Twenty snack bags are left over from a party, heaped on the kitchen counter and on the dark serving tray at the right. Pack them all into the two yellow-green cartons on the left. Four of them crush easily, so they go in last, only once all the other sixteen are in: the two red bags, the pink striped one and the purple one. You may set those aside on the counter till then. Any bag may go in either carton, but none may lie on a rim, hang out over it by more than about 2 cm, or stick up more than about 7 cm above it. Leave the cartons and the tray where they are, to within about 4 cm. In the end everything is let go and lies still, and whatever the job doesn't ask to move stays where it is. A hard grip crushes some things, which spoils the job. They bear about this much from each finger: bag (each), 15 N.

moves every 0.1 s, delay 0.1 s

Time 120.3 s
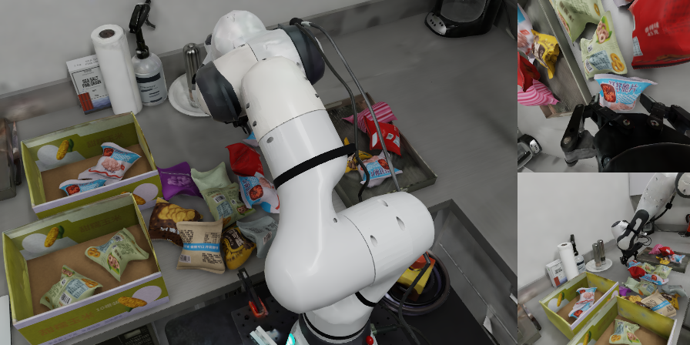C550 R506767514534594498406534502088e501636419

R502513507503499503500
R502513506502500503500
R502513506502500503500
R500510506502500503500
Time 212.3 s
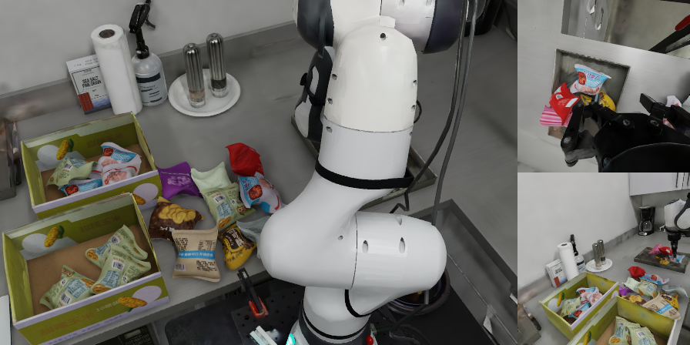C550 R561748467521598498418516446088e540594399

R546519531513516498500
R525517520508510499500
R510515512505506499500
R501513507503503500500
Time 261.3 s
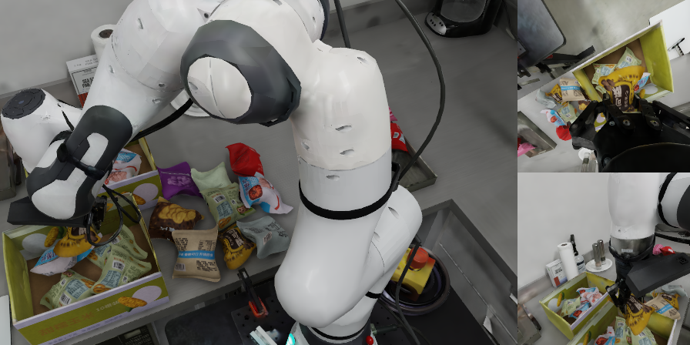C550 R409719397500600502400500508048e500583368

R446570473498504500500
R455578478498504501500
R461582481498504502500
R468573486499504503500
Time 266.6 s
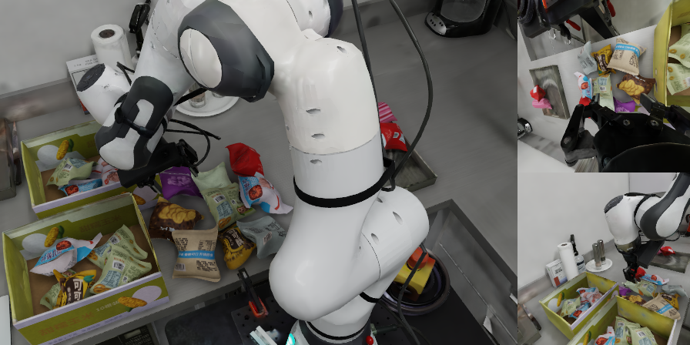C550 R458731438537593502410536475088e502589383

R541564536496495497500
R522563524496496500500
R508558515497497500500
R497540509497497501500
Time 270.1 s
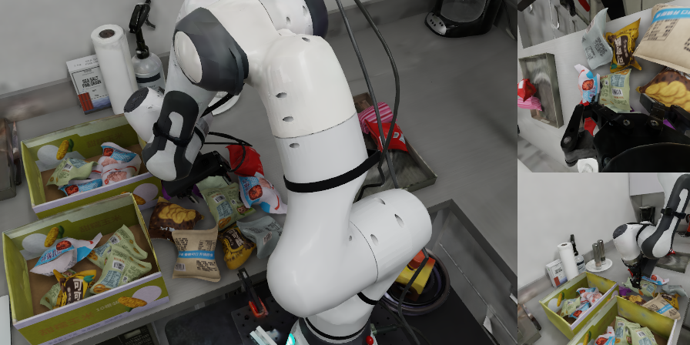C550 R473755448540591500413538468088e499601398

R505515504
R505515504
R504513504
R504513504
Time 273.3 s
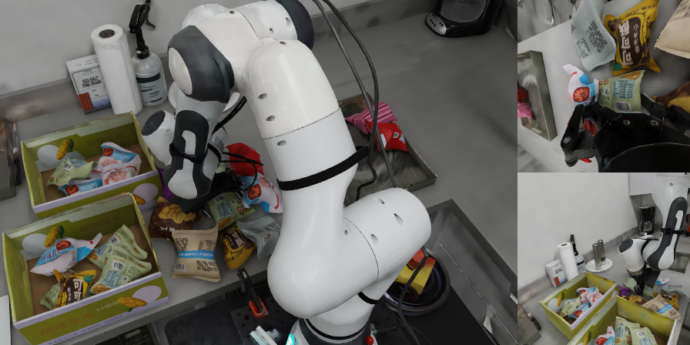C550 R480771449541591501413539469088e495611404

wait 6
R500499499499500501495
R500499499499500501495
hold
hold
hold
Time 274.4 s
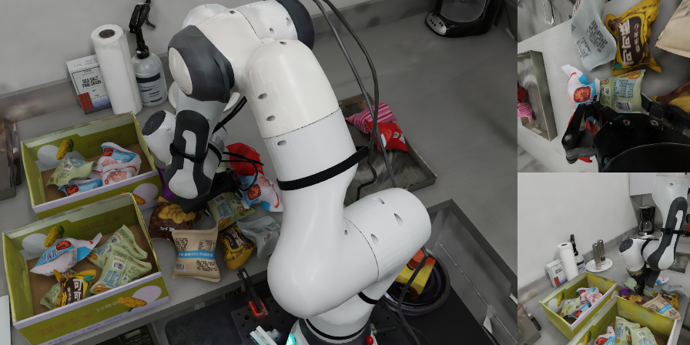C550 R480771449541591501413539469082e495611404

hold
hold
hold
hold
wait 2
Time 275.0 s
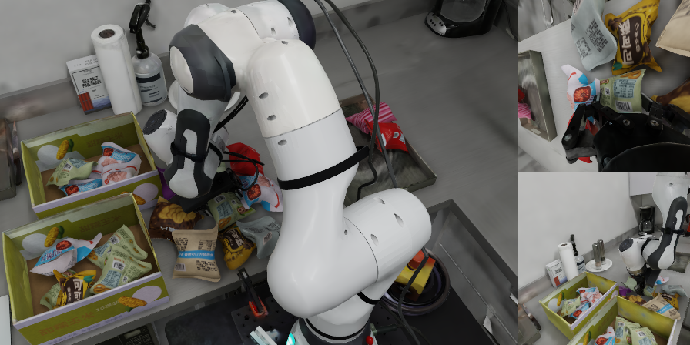C550 R480771449540592501413539469082e496611404

hold
hold
R500499499500500500505
R500499499500500500505
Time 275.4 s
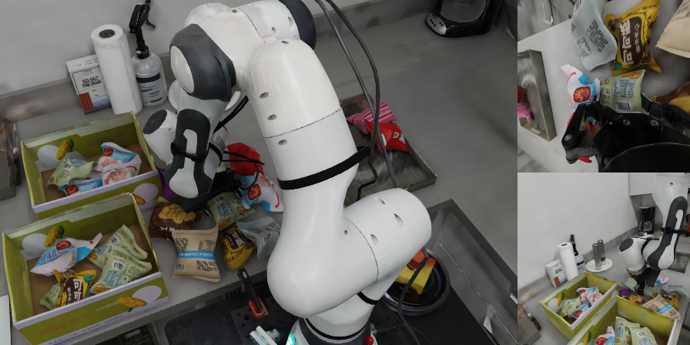C550 R480771449540592501413538469083e496611404

hold
hold
R500499500500500499494
R500499500500500499494
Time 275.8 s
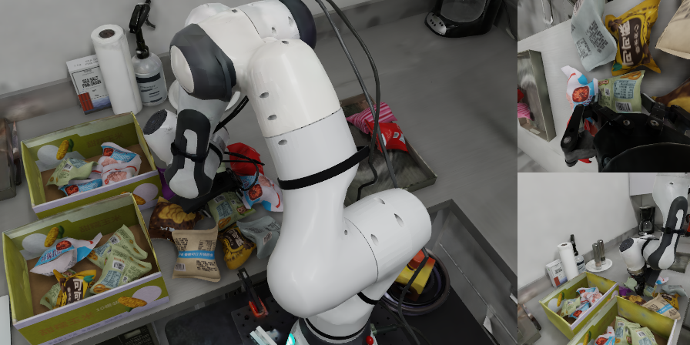C550 R480771449540592501413538469087e496611404

hold
hold
hold
hold
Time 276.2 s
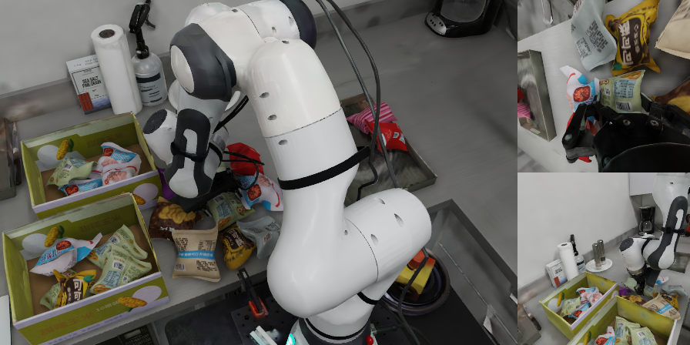C550 R480771449540592501413538469081e496611404

R501500500500500499506
R501500500500500499506
hold
hold
R500500501500500499493
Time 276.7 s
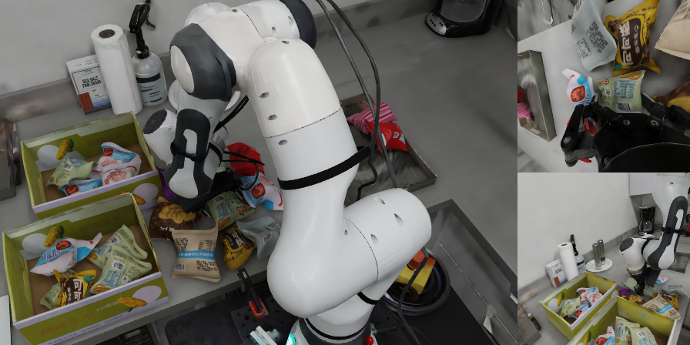C550 R480771449540592501413538469088e496611404

R500500501500500500493
hold
hold
hold
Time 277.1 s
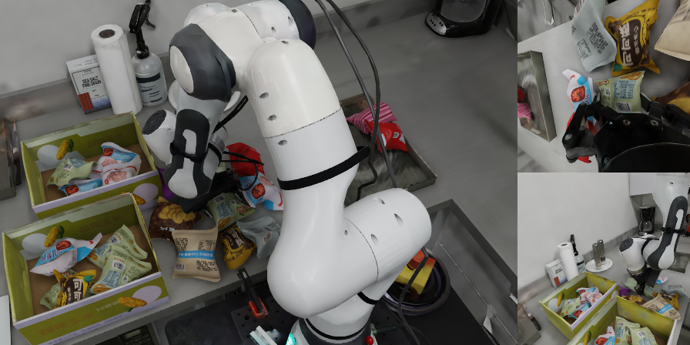C550 R480770449540591501413539469081e496611404

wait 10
R500501500500500500506
R500500500500500500506
hold
hold
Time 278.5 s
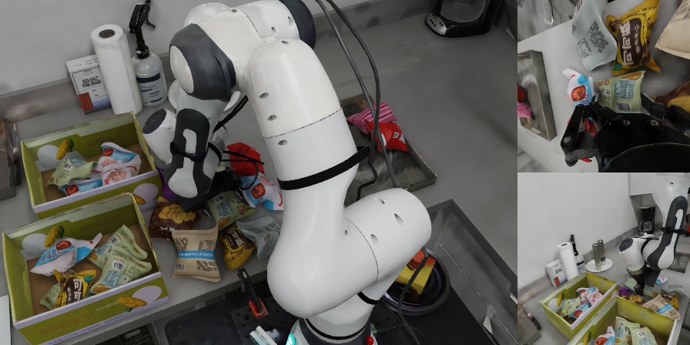C550 R480770449540591501413539469087e496611404

R500501500500500500493
R500501500500500500493
R500501500500500500495
hold
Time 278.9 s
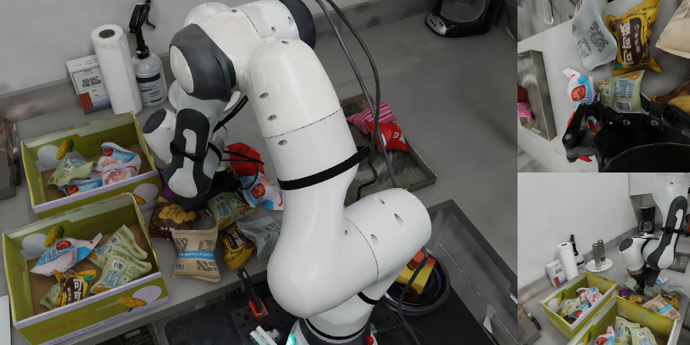C550 R480770449540591501413539469080e496611404

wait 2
R500501499500500500506
R500501499500500500506
R500501499500500500506
hold
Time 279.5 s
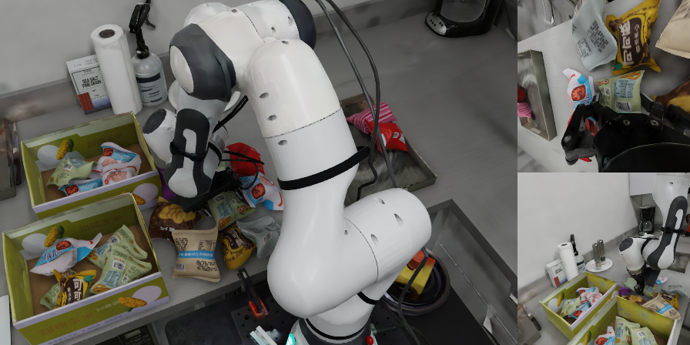C550 R480770449540591501413539469085e496611404

R500501499500500500493
R500501499500500500493
R500501499500500500495
hold
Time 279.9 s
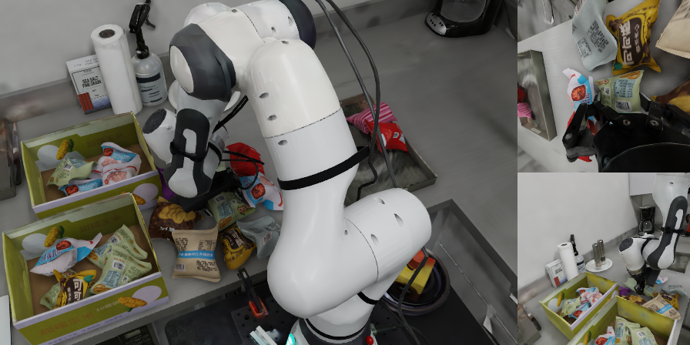C550 R480770449540591501413539469079e496611404

hold
hold
R500501499500500500506
R500501499500500500506
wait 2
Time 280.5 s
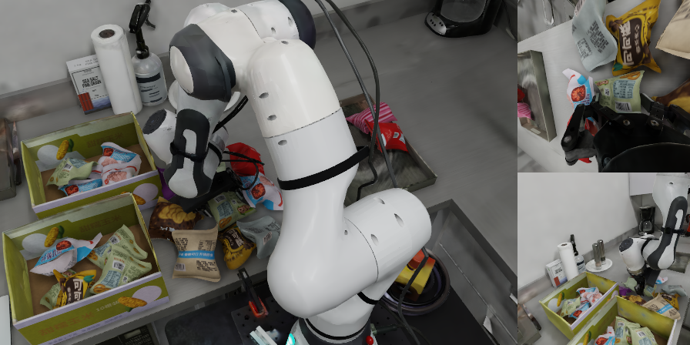C550 R480771449541591500413539469085e496611404

R499499501501500500493
R499499501501500500493
hold
hold
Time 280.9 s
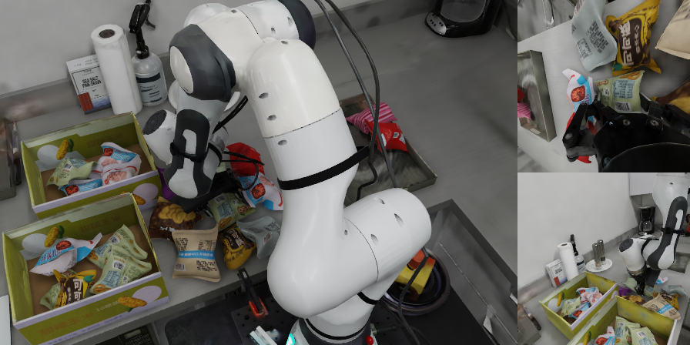C550 R480771449541591500413539469079e495611404

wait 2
R499498500
R498497500
R495494499
R493490498
R489484496
R486479494
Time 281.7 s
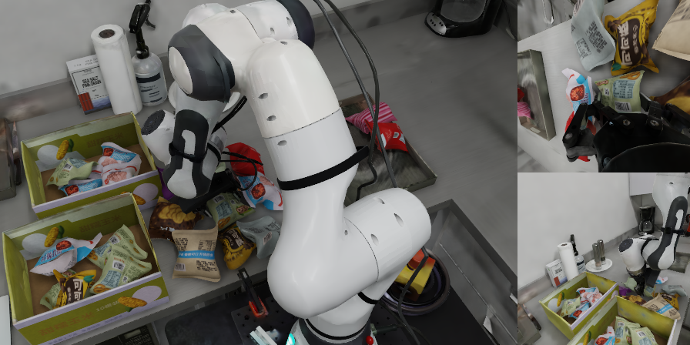C550 R479770449540592501413539468079e495611404

R483469492
R483461489
R488452489
R494446489498502498500
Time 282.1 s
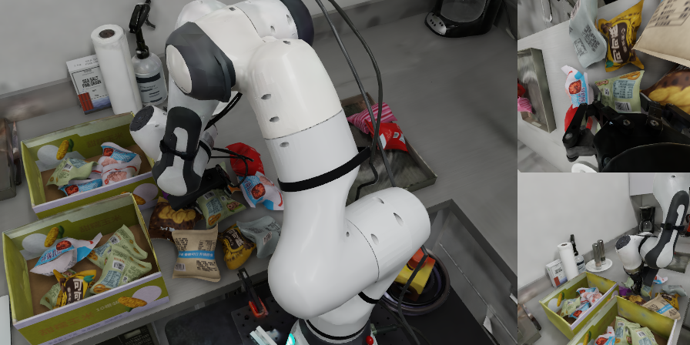C550 R472765448539592503413538468079e495607401

R501450490498502498500
R505456491
R507469492497500499500
R508481492497500499500
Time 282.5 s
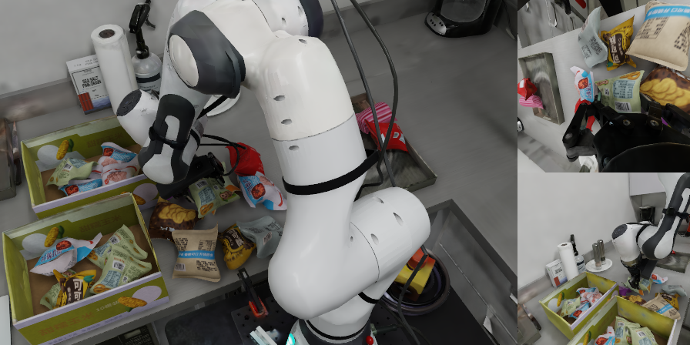C550 R470753448540592504413539470079e497600396

R507488492496500499500
R507492492496500499500
R506492494496500499500
R505492494496500499500
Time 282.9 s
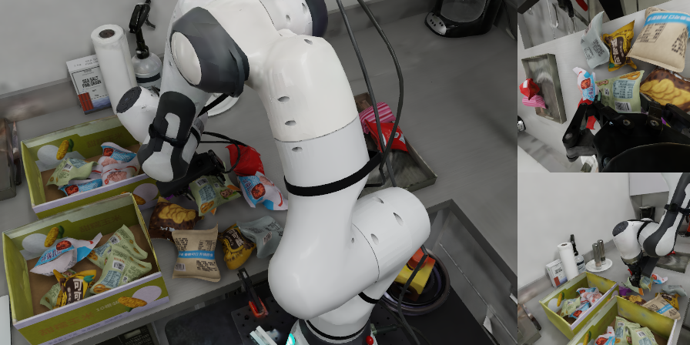C550 R470751447540592503413539470079e499598394

R504492496
R503494498
R502496499
hold
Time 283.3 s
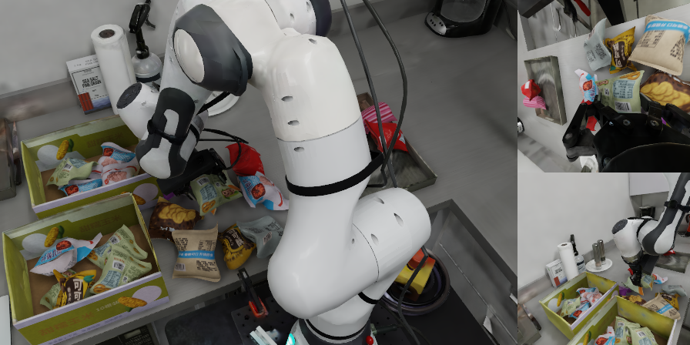C550 R471749446541591501413539469079e500597394

hold
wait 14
R495489502
R491477504
R470463513501490500500
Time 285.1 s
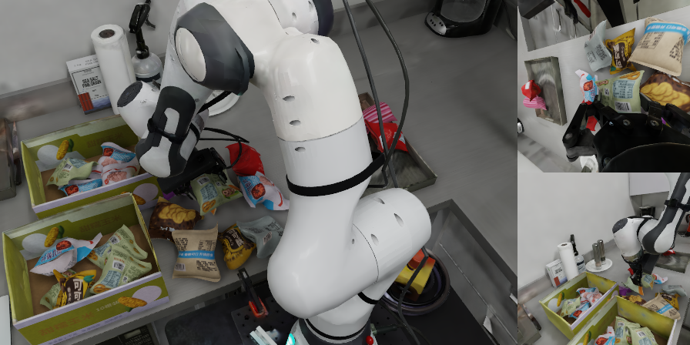C550 R471748446540592500413538469079e500597393

R450453521500480500500
R431450528500470499500
R421453532500464499500
R417457535501460498500
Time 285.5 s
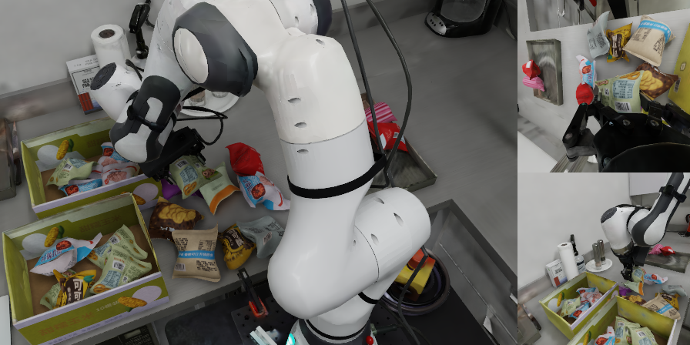C550 R456736452538592508420537453079e499595391

R416462539501458498500
R416467542501458497500
R415471544501458497500
R414476546501458497500
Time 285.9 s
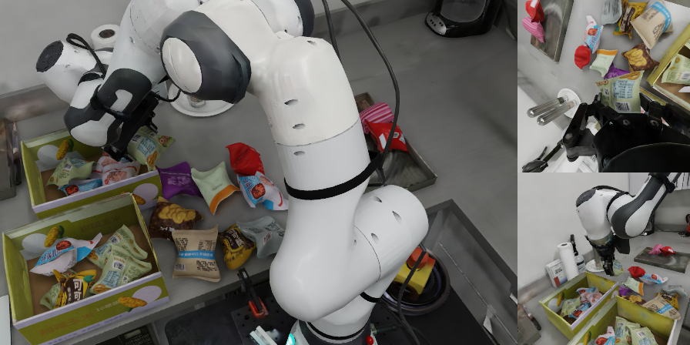C550 R431721461531592523446537424079e494597389

R412479546501458497500
R431509545501470497500
R449538543501481498500
R473566539501490498500
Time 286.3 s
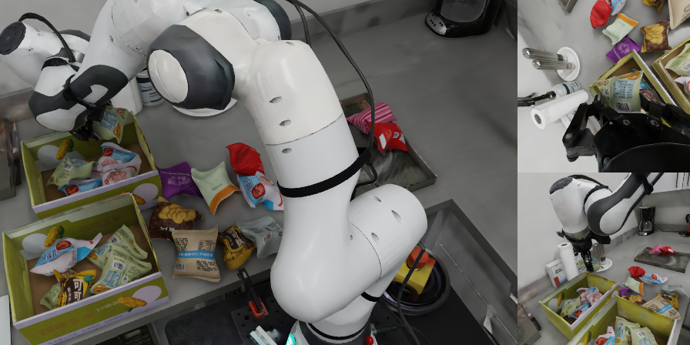C550 R408715472520592533477537410079e488605393

R488582536501495498500
R494586534502496499500
R496584532503497500500
R495569528504497501500
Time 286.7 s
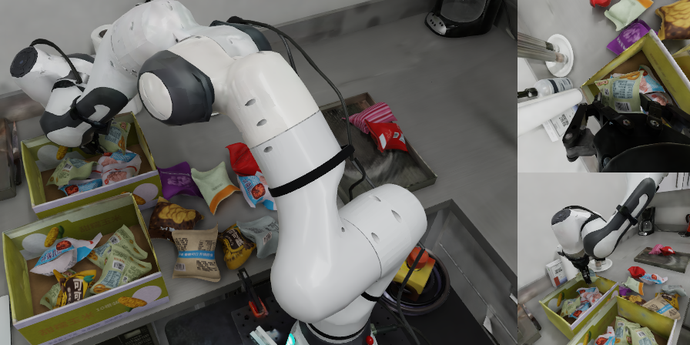C550 R407737479521593531481535408079e482621401

R494556524504497501500
R492534519504497501509
R490517514504497501509
R490505511504497501507
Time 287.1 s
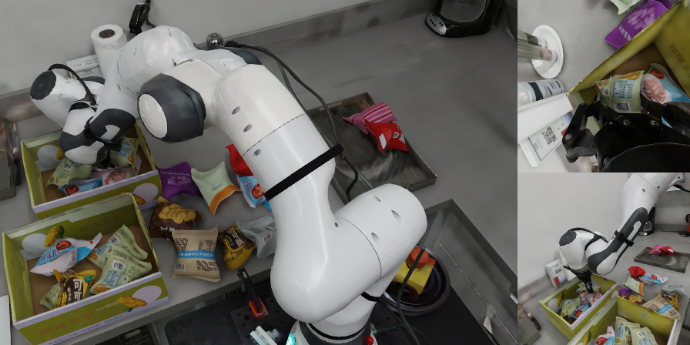C550 R408753484521593531481535408084e479633404

R491501509504497500500
R493501507504497500500
R496504505503497500500
R498505503
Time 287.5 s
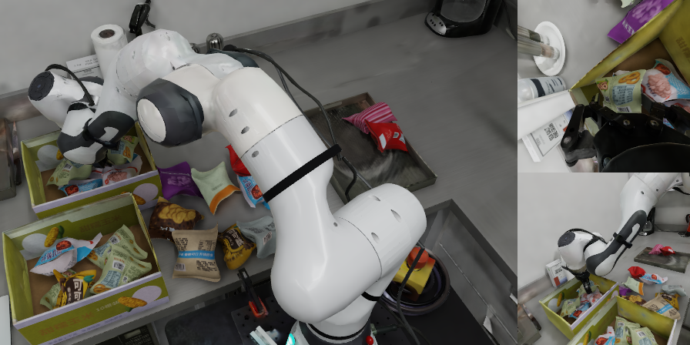C550 R406753485520592534483537409088e479635404

R500504502
R501502502
hold
hold
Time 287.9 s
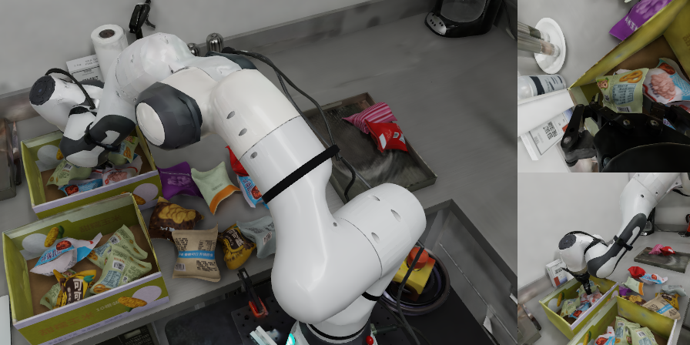C550 R405754486520591535484538409088e478636404

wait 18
R500487496
R499476494
R503453488
R509434482
R531427474500509498500
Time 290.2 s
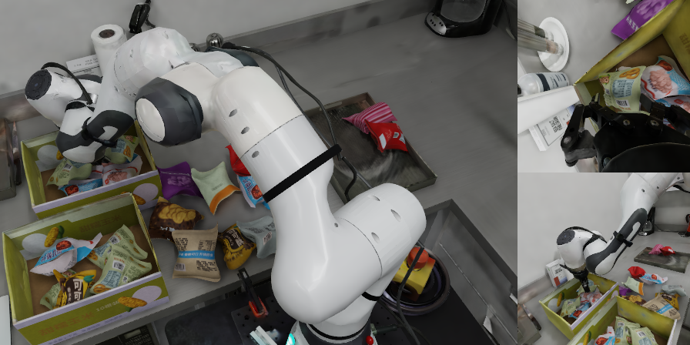C550 R403747486518591536484539409088e479631403

R553427467500518498500
R577448462500526498500
R593468460500531498500
R603490462501533499500
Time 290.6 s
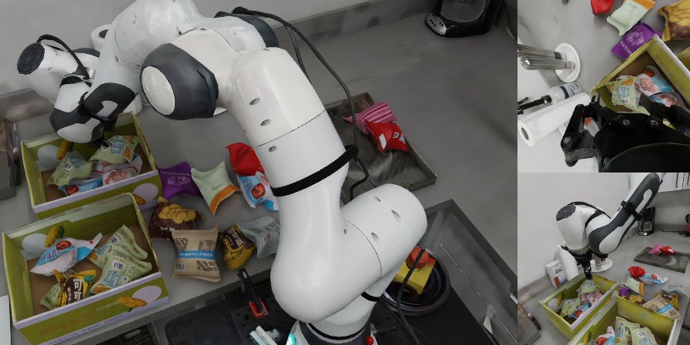C550 R414729481523591535470541414088e486614398

R606504465502534499500
R603512467502535500500
R597515468503535501500
R593515470504534502500
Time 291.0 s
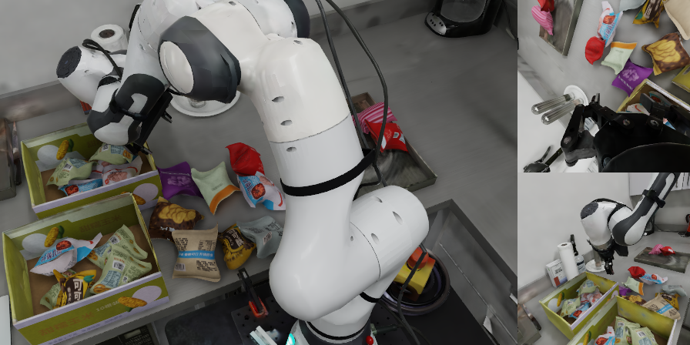C550 R444730472536589527444544429088e495601394

R590515472504534503500
R586518473504532503500
R584521474504530503500
R574530477503521502500
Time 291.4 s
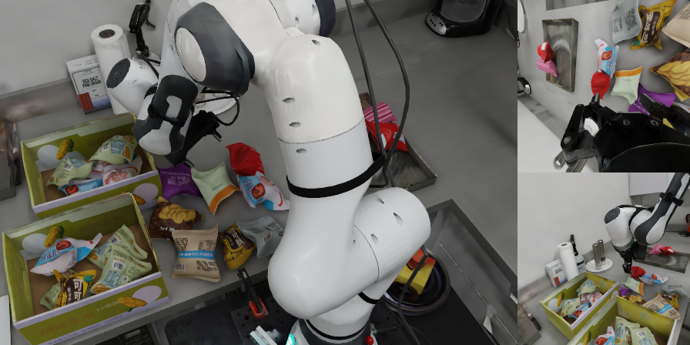C550 R472738465543589517425546453088e501596393

R565538480502512502500
R543538488502505502500
R524537494502503501500
R508525500
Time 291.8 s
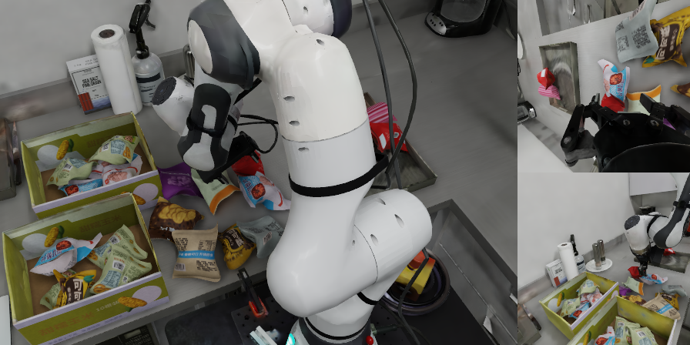C550 R492748458544589512418545464088e505595395

R499515505
R496507508
R496503510
R496502511
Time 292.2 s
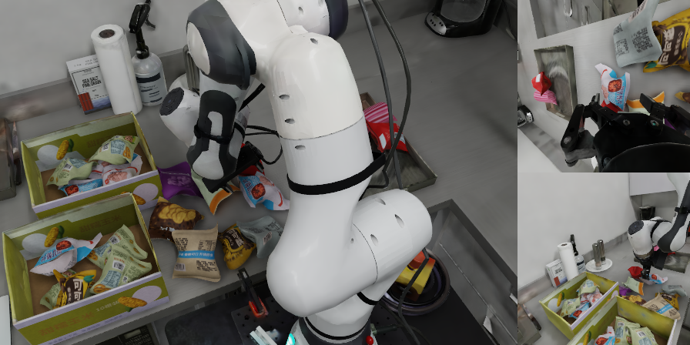C550 R494753456543589511418544465088e504597397

R497502511
R497502509
R498503506
R499503503
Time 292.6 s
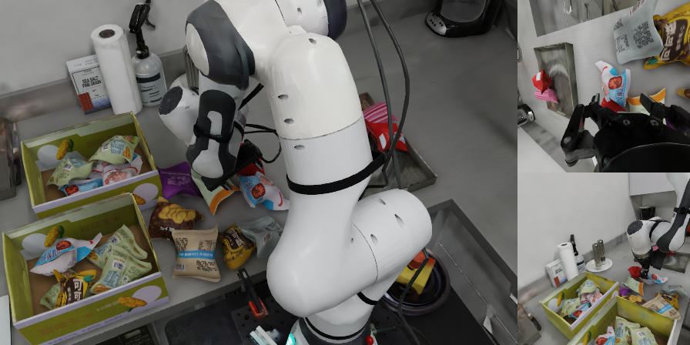C550 R493753458543589512417545466088e504598397

R500502502
hold
hold
R501498499
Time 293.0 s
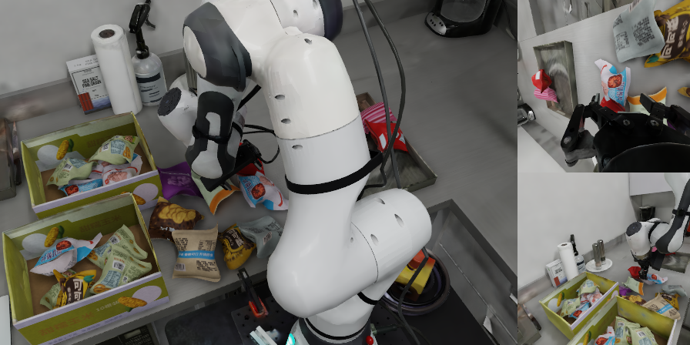C550 R493754459544589513418545466088e503599398

R501498499
R501498499
R501498499
R501498499
R501498499
R501498499
R501498499
R501498499
R501498499
R501498499
R501498499
R501498499
R502501499
R504504499
R505507500
R505509500
R504512501
